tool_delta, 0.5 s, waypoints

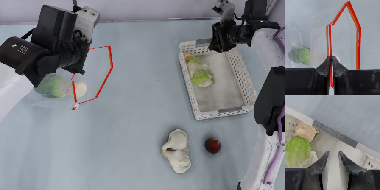R 259 717 571, -48 69 55, 81 10 58, 17. L -169 562 394, 16 72 67, 91 15 -38, 2. Camera 809, 0 89 45, 100 0 0

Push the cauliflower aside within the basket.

R470486539492459539483 L500500500500500500498
